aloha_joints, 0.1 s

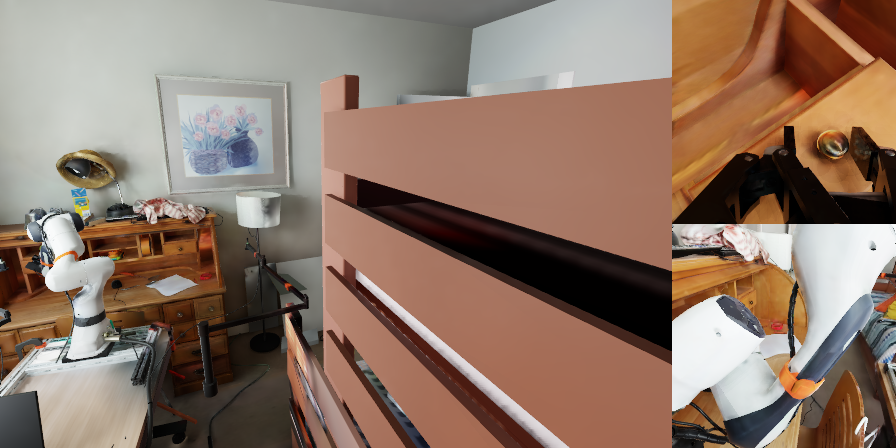R joints 38 45 -11 -99 -31 203 78, 680 475 190, 63 51 -58, -8 79 61, 46. Camera -1668 -699 1016, 92 -27 -28, -28 -96 0
[0.661, 0.786, -0.198, -1.729, -0.548, 3.535, 1.368, 0.52]

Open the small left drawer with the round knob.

[0.656, 0.787, -0.189, -1.717, -0.562, 3.532, 1.376, 0.52]
